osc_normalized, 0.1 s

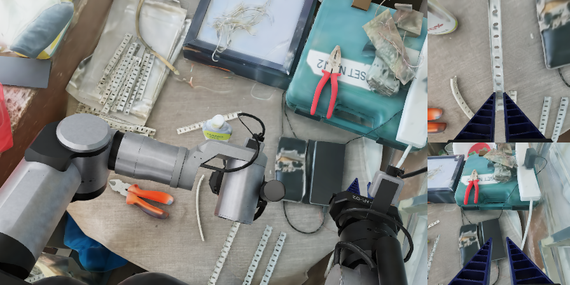R 409 -226 226, 77 7 -64, 9 -100 0, 24. L 322 -9 56, 13 1 -99, 1 -100 -1, 14. Camera 182 -12 1037, 23 10 -97, 40 -92 0

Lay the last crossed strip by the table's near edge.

[0.000, 0.000, 0.000, 0.000, 0.000, 0.000, 0.52, -0.074, -0.031, -0.004, 0.002, -0.002, 0.005, 1.00]
